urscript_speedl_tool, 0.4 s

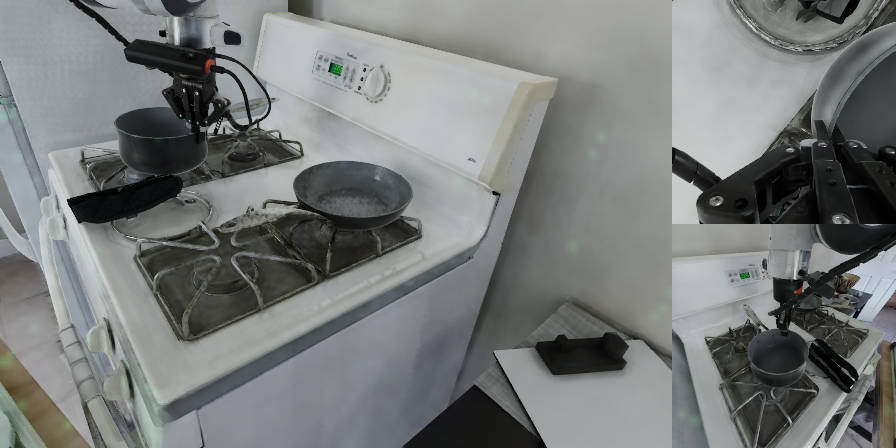R -249 313 771, -7 100 2, -96 -7 28, 4. Camera 420, 3 55 84, 100 -6 0

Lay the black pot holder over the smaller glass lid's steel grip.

speedl(in_tool([-0.015, 0.017, -0.002, -0.03, 0.00, -0.02]), a=5)
rq_move(255)
